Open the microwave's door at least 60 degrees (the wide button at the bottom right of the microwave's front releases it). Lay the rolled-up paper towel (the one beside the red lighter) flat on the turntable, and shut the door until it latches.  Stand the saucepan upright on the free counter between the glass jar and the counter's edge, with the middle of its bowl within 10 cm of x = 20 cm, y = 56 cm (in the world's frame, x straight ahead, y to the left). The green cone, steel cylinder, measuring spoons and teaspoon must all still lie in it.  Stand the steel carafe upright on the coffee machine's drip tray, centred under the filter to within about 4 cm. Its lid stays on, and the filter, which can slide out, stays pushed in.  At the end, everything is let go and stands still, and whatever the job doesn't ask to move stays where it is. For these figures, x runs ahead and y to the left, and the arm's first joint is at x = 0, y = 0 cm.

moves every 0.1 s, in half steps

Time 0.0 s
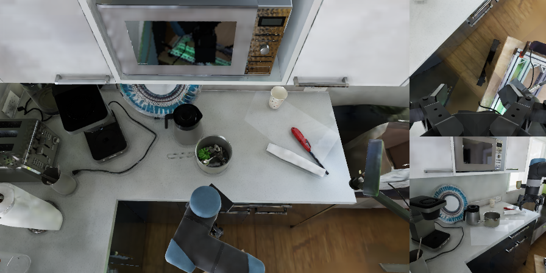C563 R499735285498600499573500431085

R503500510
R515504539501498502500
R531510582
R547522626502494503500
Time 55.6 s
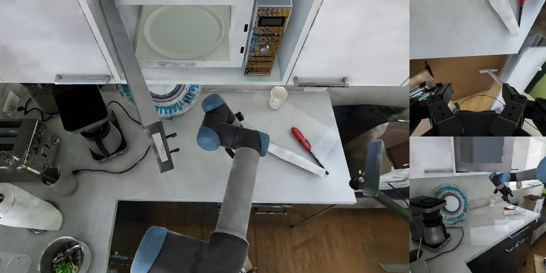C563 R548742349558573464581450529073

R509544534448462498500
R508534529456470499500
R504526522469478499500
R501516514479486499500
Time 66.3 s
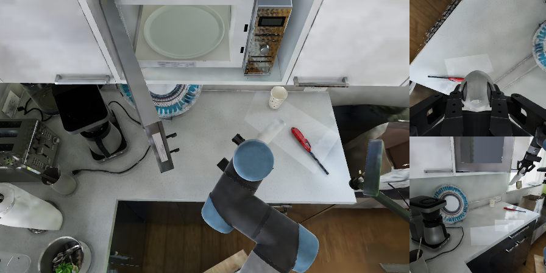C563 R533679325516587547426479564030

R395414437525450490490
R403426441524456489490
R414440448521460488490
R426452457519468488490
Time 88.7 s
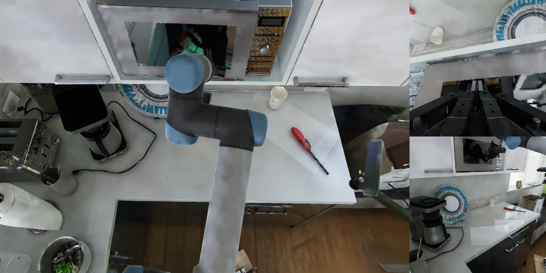C563 R502656386518571568403500526001

R504502512
R504502512
R504502512
R503502510
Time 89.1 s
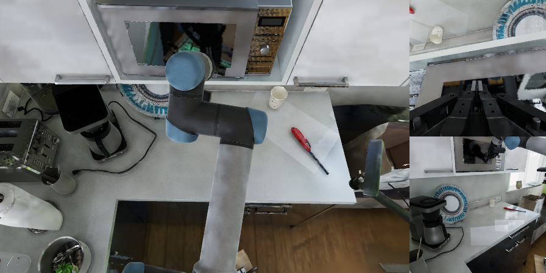C563 R503656388518571568403500526001

R503502510
R503502510
R503502510
R503502510
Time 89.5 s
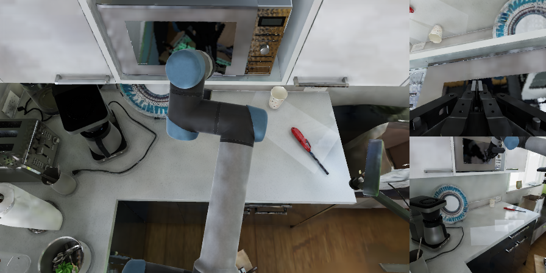C563 R503656389518570569403500526001

R502502506
R502502503
R500500500
hold
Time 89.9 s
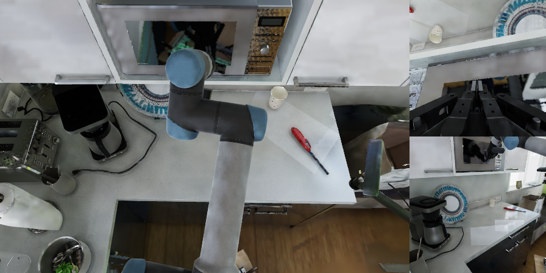C563 R502656389518571568403500526001

R499500496
hold
R503498490500500500540
R504498482500500500540
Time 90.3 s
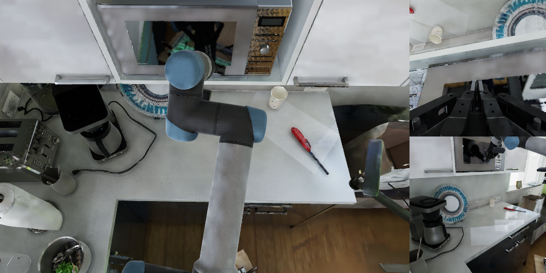C563 R502656388518571568403500526010

R504496476500500500540
R504496479500500500540
R504496479500500500540
R504496482500500500540
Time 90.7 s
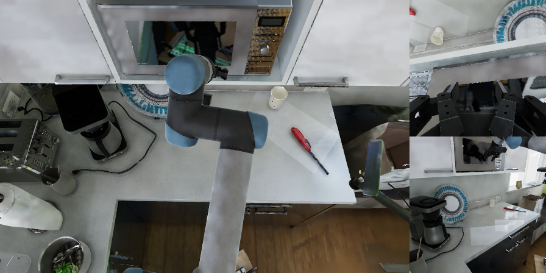C563 R503655384518571568403500526060

R504496482500500500531
R503498485500500500518
R503500485500500500506
R505498486
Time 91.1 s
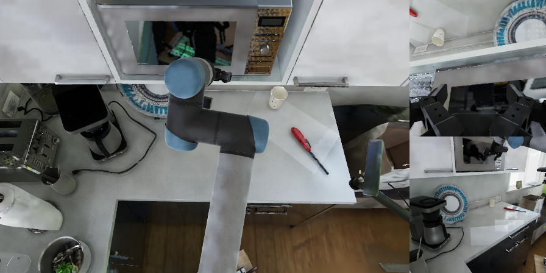C563 R503655382518571568403500526085

R503488485
R504478482
R502474480
R503482485
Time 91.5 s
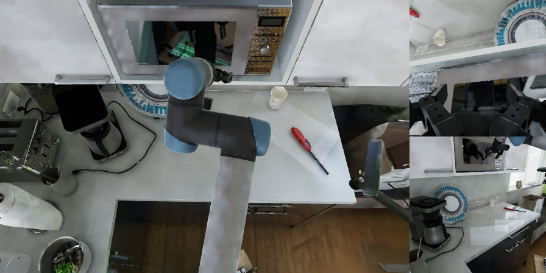C563 R503652379518571568403500526085

R501490492
R502496496
R503496498
hold
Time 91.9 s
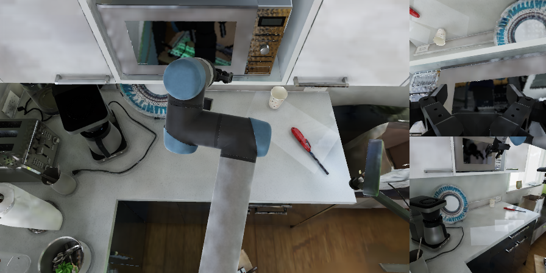C563 R503651379518571568403500526085

hold
hold
hold
hold
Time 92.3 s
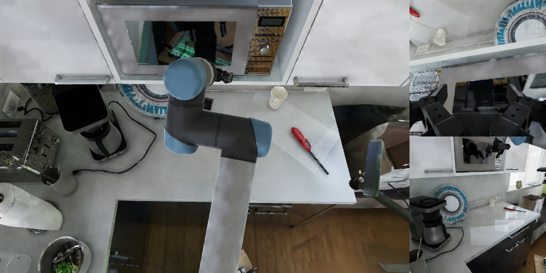C563 R503651378518571568403500526085

hold
hold
hold
hold
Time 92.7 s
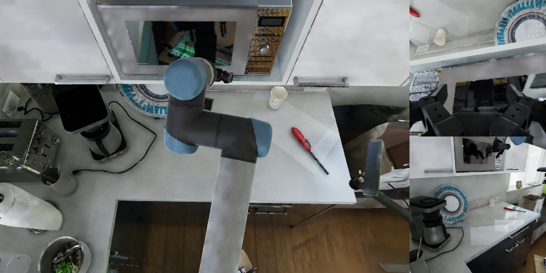C563 R503651378518571568403500526085

hold
hold
hold
hold
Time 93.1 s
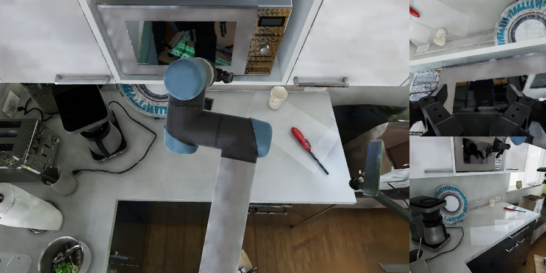C563 R503651378518571568403500526085

done
